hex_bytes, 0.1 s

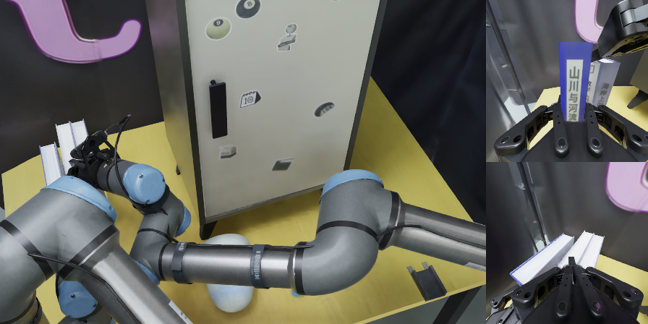R -399 1048 850, -68 47 56, 63 0 77, 0. L -431 1130 788, -33 22 92, 94 0 34, 38. Camera 1307, 0 77 63, 100 0 0

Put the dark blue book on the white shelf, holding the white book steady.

800800800800800800FFF8157E67B6800800800FF5
